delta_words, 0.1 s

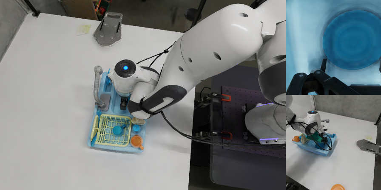R -94 769 237, -11 99 1, -10 0 -99, 88. Camera 829, 0 95 32, 100 0 0

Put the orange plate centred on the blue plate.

R right 2 up 40 away 1 ccw 1 tipright 1 close 4
